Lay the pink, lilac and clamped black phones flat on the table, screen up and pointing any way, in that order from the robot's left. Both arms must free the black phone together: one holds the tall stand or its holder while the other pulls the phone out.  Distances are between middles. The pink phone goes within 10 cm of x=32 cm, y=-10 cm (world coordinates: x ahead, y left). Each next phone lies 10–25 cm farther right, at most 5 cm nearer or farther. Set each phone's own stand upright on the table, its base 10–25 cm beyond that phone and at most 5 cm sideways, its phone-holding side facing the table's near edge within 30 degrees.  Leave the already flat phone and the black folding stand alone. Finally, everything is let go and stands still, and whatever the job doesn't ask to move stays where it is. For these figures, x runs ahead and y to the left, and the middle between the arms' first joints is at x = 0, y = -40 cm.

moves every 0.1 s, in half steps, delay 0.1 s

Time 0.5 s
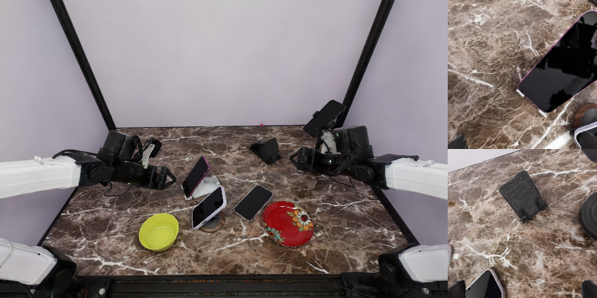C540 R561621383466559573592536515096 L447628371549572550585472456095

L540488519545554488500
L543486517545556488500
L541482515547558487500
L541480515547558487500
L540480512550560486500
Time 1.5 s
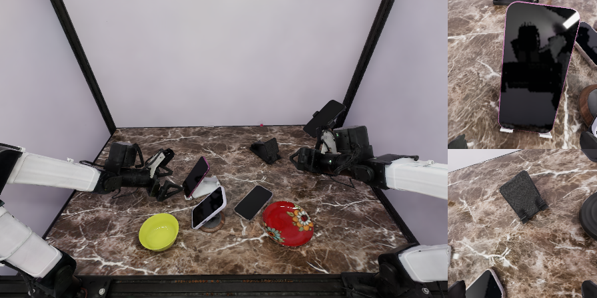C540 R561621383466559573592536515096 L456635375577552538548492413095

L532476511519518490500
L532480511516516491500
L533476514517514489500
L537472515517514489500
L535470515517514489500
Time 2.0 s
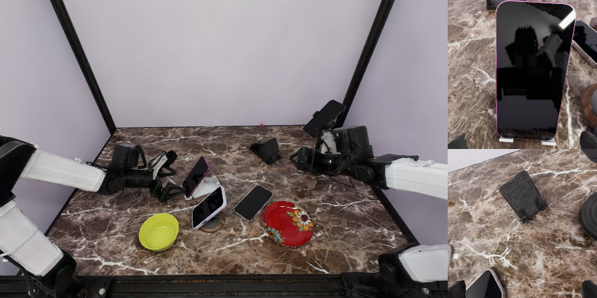C540 R561621383466559573592536515096 L457637376578551536545494411095

L531466515516512491500
L526462516514512490500
L522460514514510490500
L521462512514510490500
L520466509512510491500
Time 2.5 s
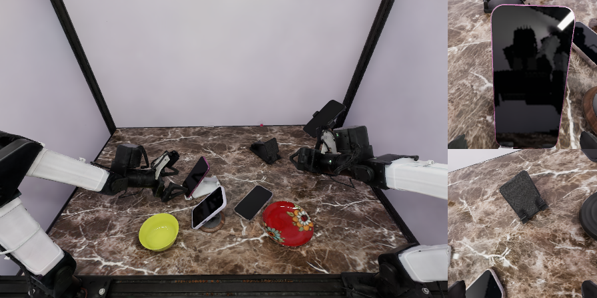C540 R561621383466559573592536515096 L459637376579550536544496410095

L520468509512510491500
L518470509509508493500
L513480505506506494500
L506492500
hold
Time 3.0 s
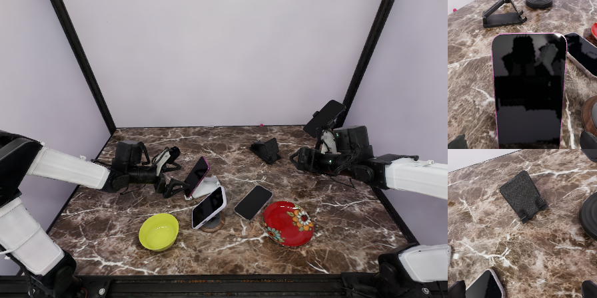C540 R561621383466559573592536515096 L462633378583544535540498408095

hold
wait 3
L504502501
L508500503
L520502505500500500500
L530502511
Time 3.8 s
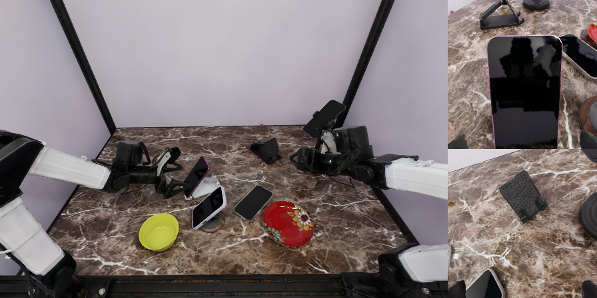C540 R561621383466559573592536515096 L463633377583544534538498408095

L538506518
L542510526503494499500
L535510527503492499500
L528512529503490499500
L517504525503490499500
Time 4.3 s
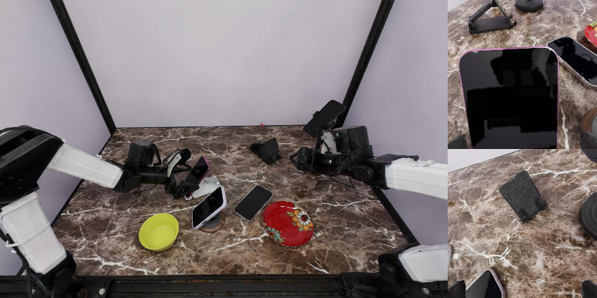C540 R561621383466559573592536515096 L470636378584544531535498406095

L510498525503490499500
L504496518502490501484
L500494517500490500484
L500498513500490500489
L498498512500492500500
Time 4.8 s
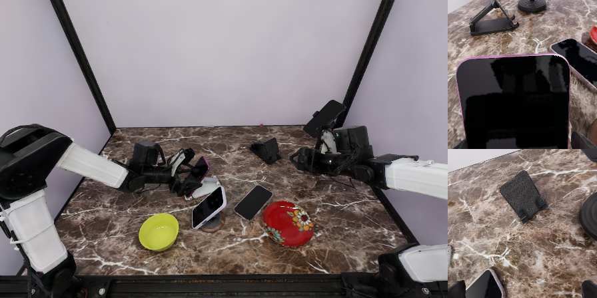C540 R561621383466559573592536515096 L473636380584543532536499407080

L499498510500492500500
L497500509499492502500
L497500509497494501500
L498500506
L499500504500498500460
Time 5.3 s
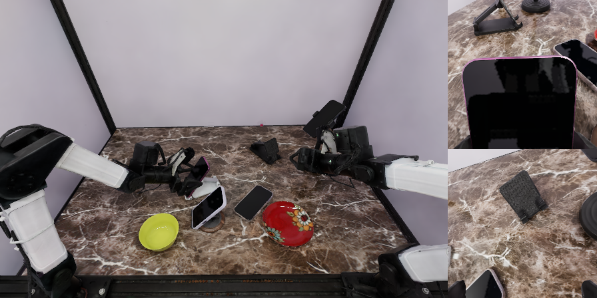C540 R561621383466559573592536515096 L473636381583543534538499408080

L497502501500498500460
L498502499499500502460
L498504499500500500460
L498502499500500500460
L500498500
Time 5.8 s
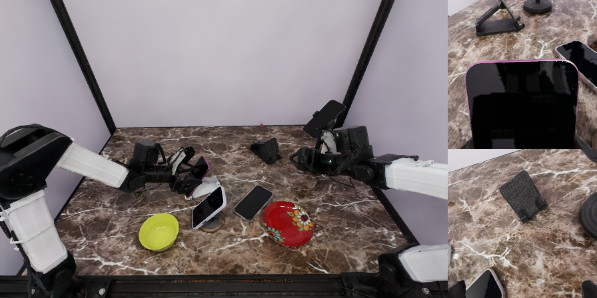C540 R561621383466559573592536515096 L473636381583543535539499408071

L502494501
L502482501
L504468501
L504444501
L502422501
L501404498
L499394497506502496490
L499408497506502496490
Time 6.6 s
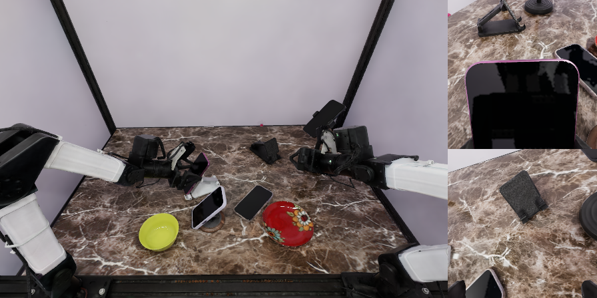C540 R561621383466559573592536515096 L472630382582546535540498408071

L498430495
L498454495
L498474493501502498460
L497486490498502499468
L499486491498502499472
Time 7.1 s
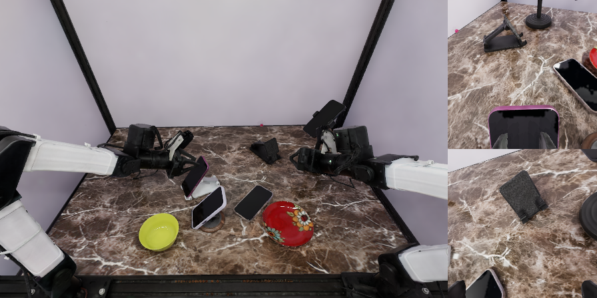C540 R561621383466559573592536515096 L473621382583544536540500408021

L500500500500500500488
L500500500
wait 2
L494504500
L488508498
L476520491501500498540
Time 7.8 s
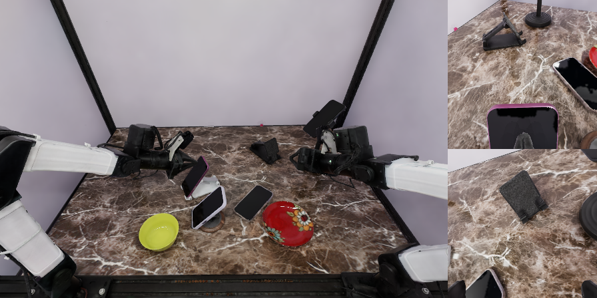C540 R561621383466559573592536515096 L473621382582544535540499408000

L463532485500502500540
L466532483500502500540
L469526480501504498540
L476514479506508496540
L476514477506508496537
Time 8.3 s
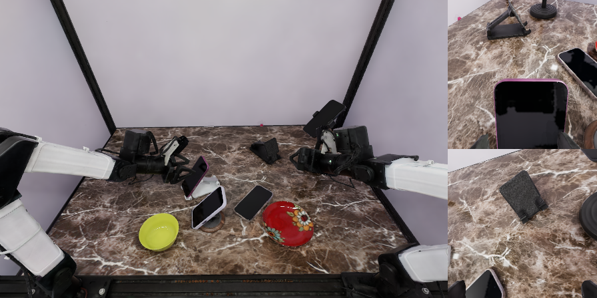C540 R561621383466559573592536515096 L467627382581546537543498410068

L476512479506508496517
L481506481506508496509
L484502479506508496500
L484502479506508496500
L484504479506508496500
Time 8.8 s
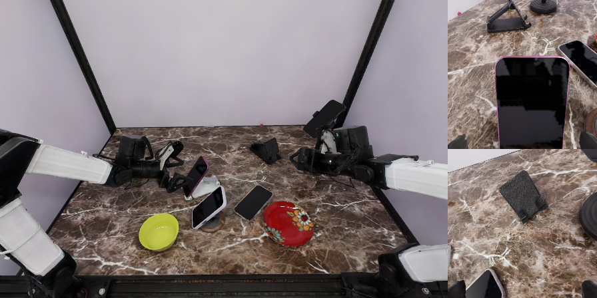C540 R561621383466559573592536515096 L464630380581545537542498409094

L484504479505508498500
L490502481505508498500
L493500483503508497500
L497498484503508497500
L497498484503508497500
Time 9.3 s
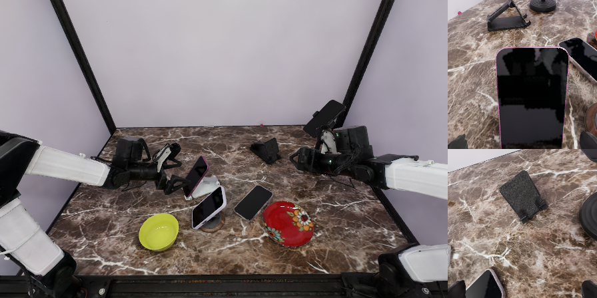C540 R561621383466559573592536515096 L462631380582545537542498409094

L495498483503506497500
L495500483503506497500
L497498486503506499500
L499496491
L501496496
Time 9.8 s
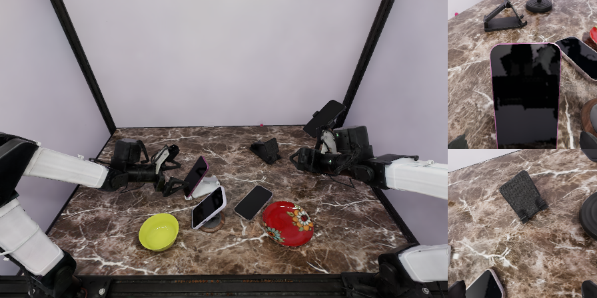C540 R561621383466559573592536515096 L461631378583543535539499408094

hold
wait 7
L503506503498498499500
L507508505500496500500
L517514511500494500500
L527520514500492500500
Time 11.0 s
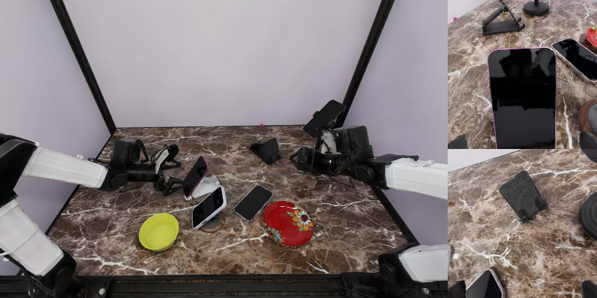C540 R561621383466559573592536515096 L462630378584542535539501408094

L538530520499490502500
L546534525499490502500
L542526530500490500500
L540512536503490499500
L531496539506492496500
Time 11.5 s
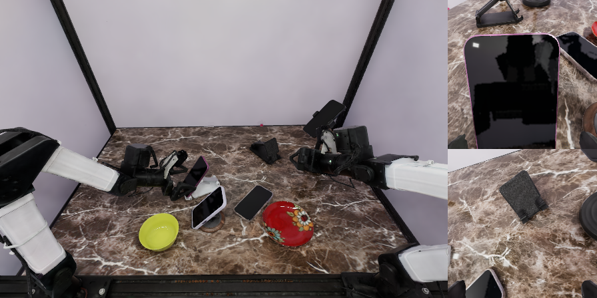C540 R561621383466559573592536515096 L467637378582545535540498408094

L526488535508492496500
L520488528506494496485
L515490522505494498485
L515490518505496498489
L515492518504496499500
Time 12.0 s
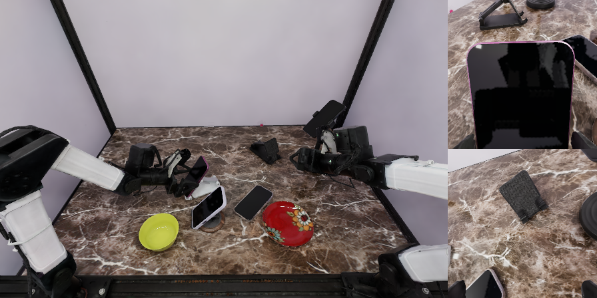C540 R561621383466559573592536515096 L469637380582544537541499409080

L515492518
L512494515
L505496510
L501500504
L499500504500498500460
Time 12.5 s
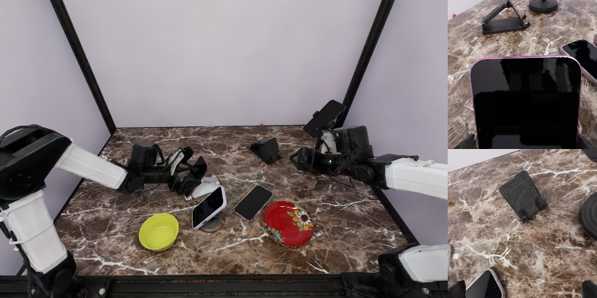C540 R561621383466559573592536515096 L471636382582543538542501409080

L499500504500498500460
L499502504500498500460
L499500502500500500460
L499500502500500500460
L500496500
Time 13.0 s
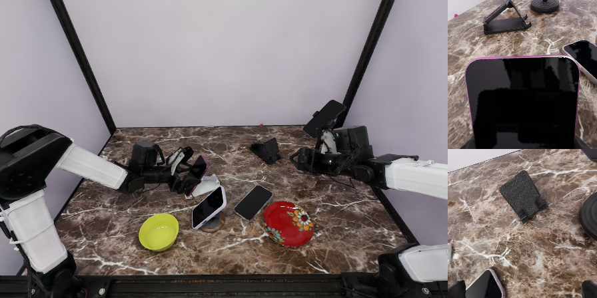C540 R561621383466559573592536515096 L471636383581543539543501410071

L502492501
L504478501
L506464502
L504442501
L503418499
L499400496504502495490
L500392494506502494490
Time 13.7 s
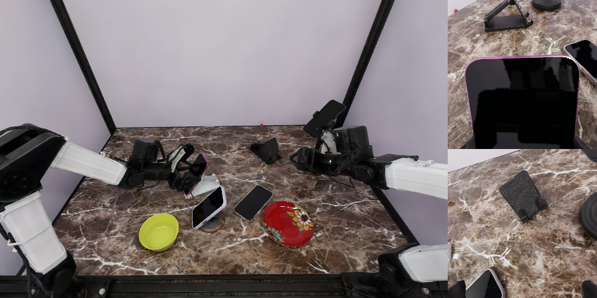C540 R561621383466559573592536515096 L471631383580546539544499410071

L499412491504502495490
L498438489
L496462488
L497472490
L501470492
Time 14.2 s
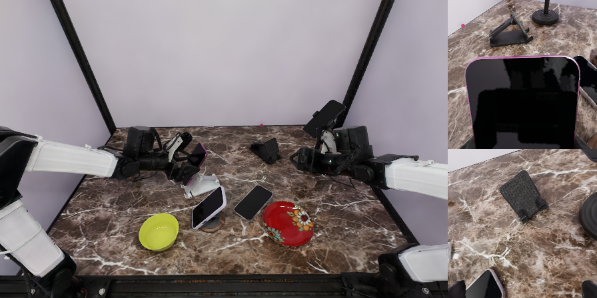C540 R561621383466559573592536515096 L471624383580546539544499410071

L502464494506504496490
L504462495508504494490
L503460497508504494490
L505460498509504493490
L505470498506504494490
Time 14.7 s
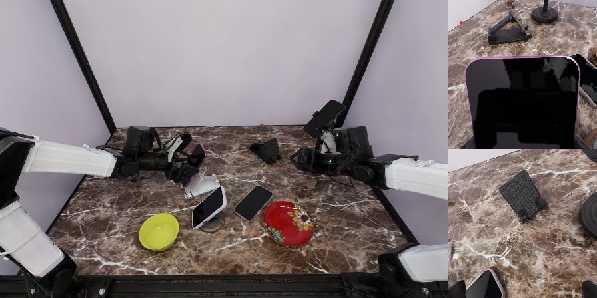C540 R561621383466559573592536515096 L471621383580545539544500410071

L503486497
L503500497
L503504497
L503504499
L500504500
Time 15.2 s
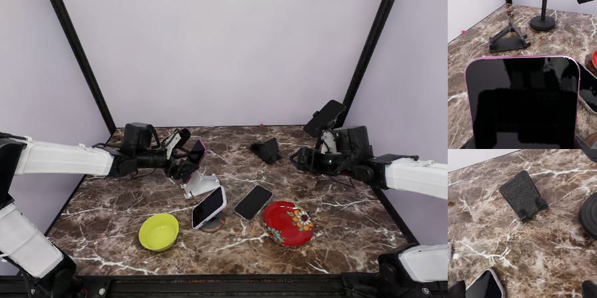C540 R561621383466559573592536515096 L471619382582543538542500409071

L500504500
L499504502
L499504502
L499504502
L499506502
L499506502
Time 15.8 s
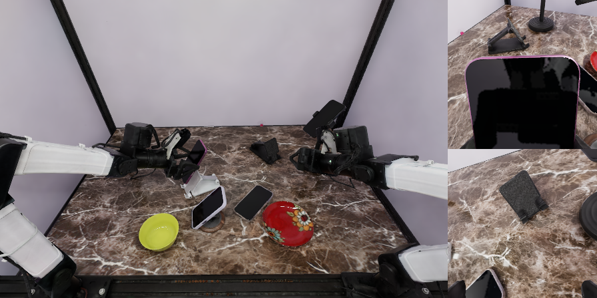C540 R561621383466559573592536515096 L471619382582542538542500409071

L499506502
L497508501
L498508499
L498506499
L498506499
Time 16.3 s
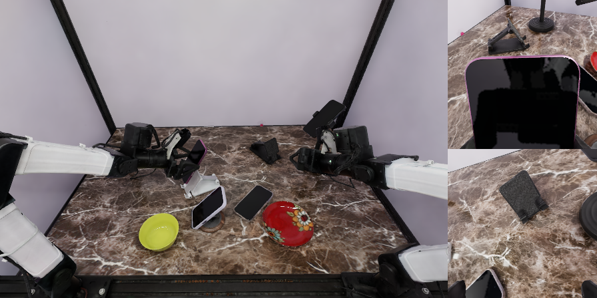C540 R561621383466559573592536515096 L471619382582542538542500409071

L498504499
L498504499
L492506499497496503490
L484508498496494505490
L465516498488486510490
L448522496482480515490
L424528492475472523490
L409526488469466527490
L397530484466462530490
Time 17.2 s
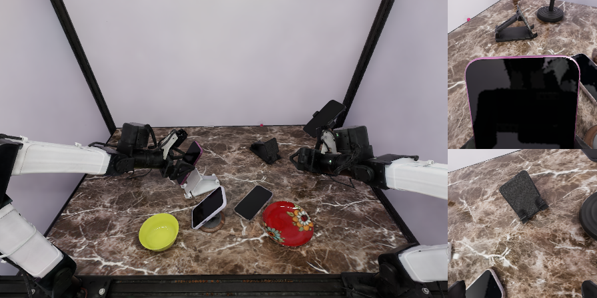C540 R561621383466559573592536515096 L464621383575551542550497414071

L394536481461460531490
L392538481461458533490
L394536481461458533490
L393528483461458531490
L395522486463460531490
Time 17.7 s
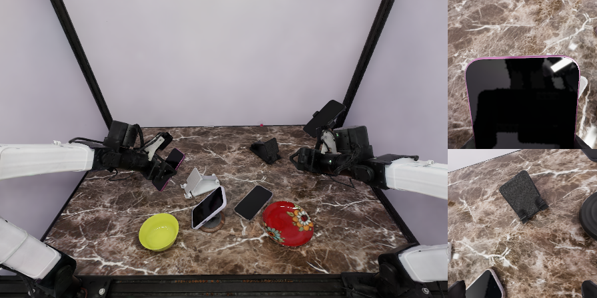C540 R561621383466559573592536515096 L446628382555571544569490429071

L393522483463460531490
L395526479463460531490
L397532474463460533490
L398540472460460535490
L398548472458460534490
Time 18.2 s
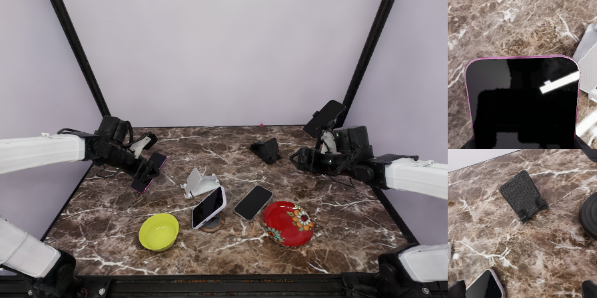C540 R561621383466559573592536515096 L429631382534585541585491448071

L398554472456460533490
L401560469456460533490
L409558470459462532490
L432542469469472527490
L446540472475478523490
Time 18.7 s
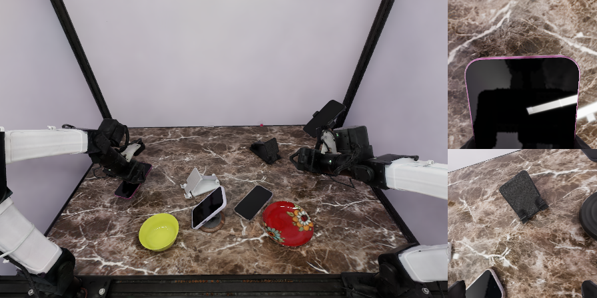C540 R561621383466559573592536515096 L414642381513595528595496468071

L457536472478482520490
L460538475479484518490
L465534475482486515490
L472528477485490514490
L478524479490492511490
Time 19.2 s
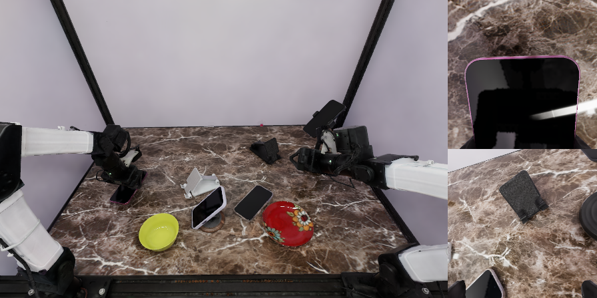C540 R561621383466559573592536515096 L410647380507597522597499475071

L482526479490494511490
L483530477490496509490
L482532472488496510490
L482536468486496510490
L481534465486496510490
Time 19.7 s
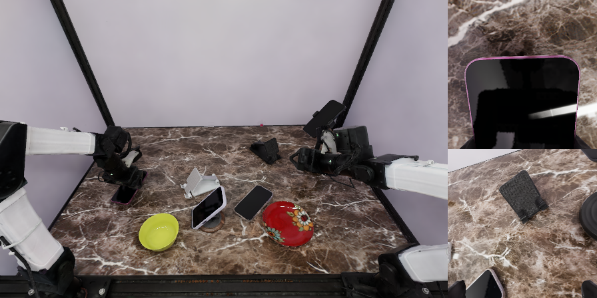C540 R561621383466559573592536515096 L410650382506597523597499476071

L481530465486496510490
L481522465486496510490
L482518468486496510490
L482518466486496510490
L482516466486496510490
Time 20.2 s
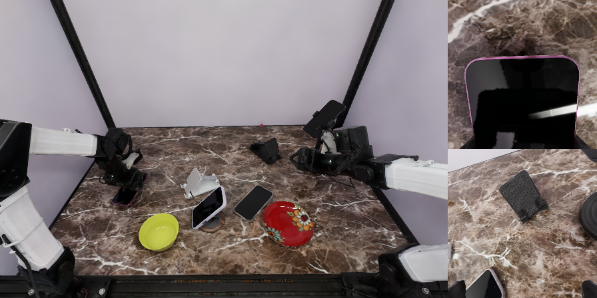C540 R561621383466559573592536515096 L410651382506597523597500476071

L484516467487496508490
L487514470489498507490
L494508476490498503490
L497504486
L499500496
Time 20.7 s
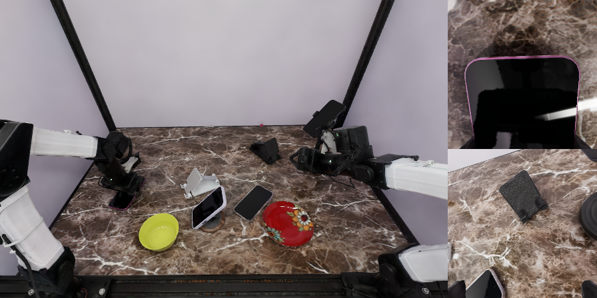C540 R561621383466559573592536515096 L408653377502599517597502478071

hold
L501498503
L502498505
L502498505
L502498505
L501498504
L501498504
L501498504
L501498504
L502498505
L502498505502502501517
L501498504502502501517
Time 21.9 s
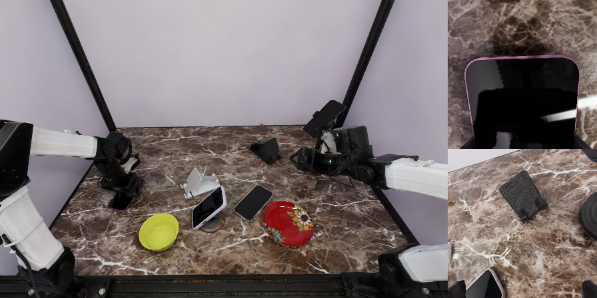C540 R561621383466559573592536515096 L407654377502599516598502478072

L501496504502502501516
L501496504
L502496505
L503498503
L503496503
L503488503
L501480503
L501456503
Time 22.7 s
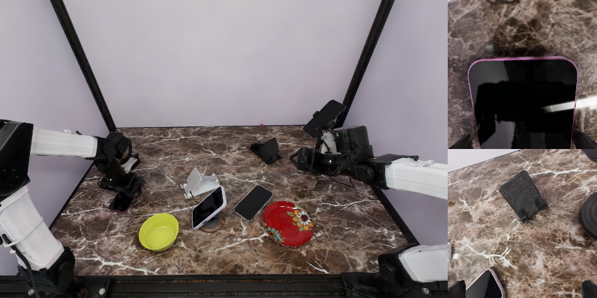C540 R561621383466559573592536515096 L407653378502598517598502478087

L501436496
L508414490501506498509
L515398486503510497509
L533404480505520493506
L550416473505528491500
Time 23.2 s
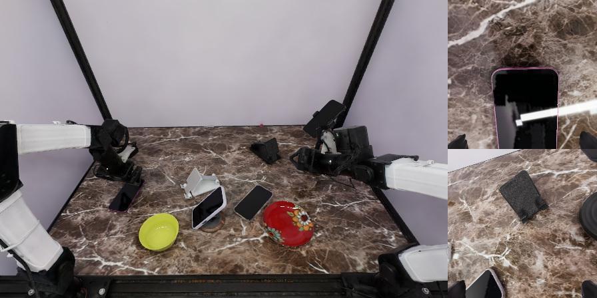C540 R561621383466559573592536515096 L408638381503597523597503476094

L573436469505540487500
L585448469508546484500
L568464476505536485500
L573468479508538484500
L578468483511540483500
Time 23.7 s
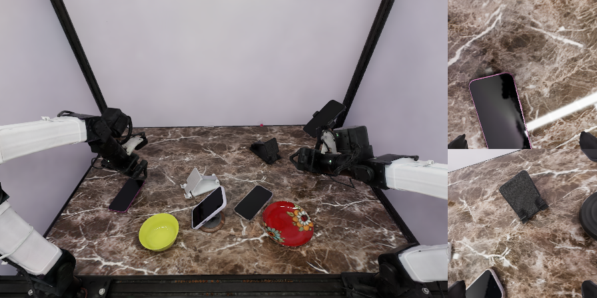C540 R561621383466559573592536515096 L419630379513596526591500458094

L569472486510534484500
L582470489515538482500
L587470495518540479500
L573474497517534483500
L585478494518538479500
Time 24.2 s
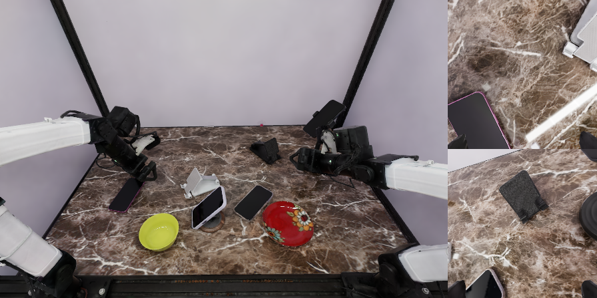C540 R561621383466559573592536515096 L431627377524593527580497440094

L589482496518540479500
L574486495516534480500
L584494492516538480500
L587504493516540480500
L574510490512536483500
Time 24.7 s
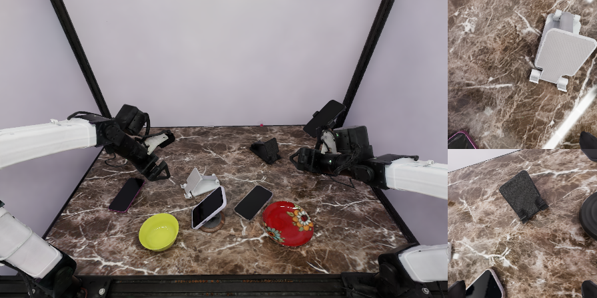C540 R561621383466559573592536515096 L445623378539587531565498424094

L574524490510536484500
L564532493507530487500
L563534495507528487500
L554530492504524489500
L544528490501520490500
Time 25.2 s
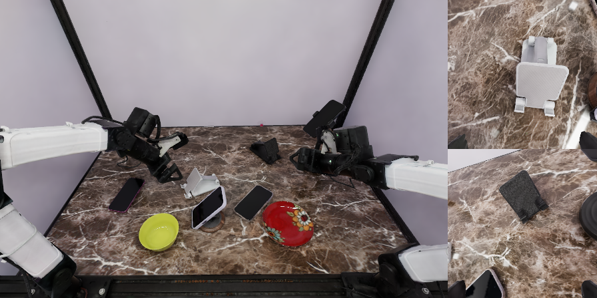C540 R561621383466559573592536515096 L456626379549582530551500414094

L535526491501516492500
L533530491498512493500
L529530489498512495500
L527530489498512495500
L526528488498510495500
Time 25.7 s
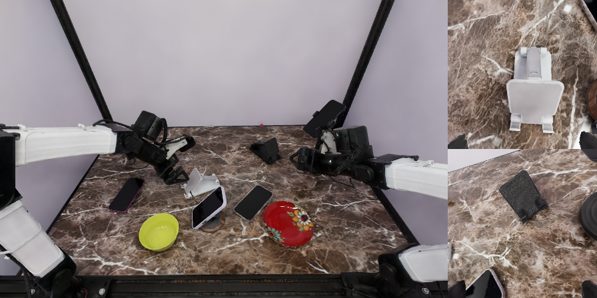C540 R561621383466559573592536515096 L460628380551581529548501412094

L526526488498510493500
L524524487498510495500
L518522485496508494500
L512522483495508496500
L512518483495508496500
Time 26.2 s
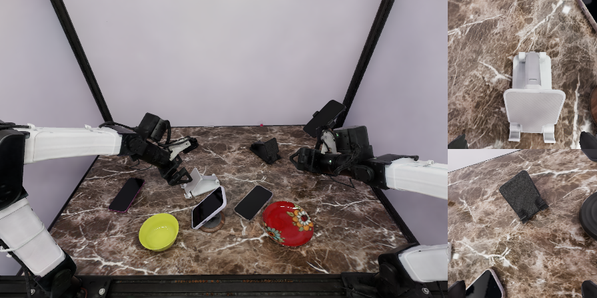C540 R561621383466559573592536515096 L463630381553580529546502411094

L511518483495508496500
L511518481495508496500
L511516483495506496500
L508516484495506496500
L507512487496504499500
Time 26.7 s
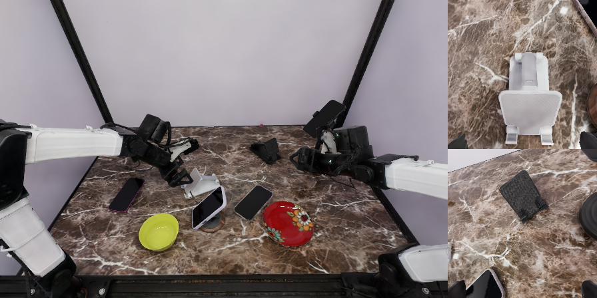C540 R561621383466559573592536515096 L464632379554580527544500410094

L502506494
hold
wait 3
L501504503
L505506504
L513518511
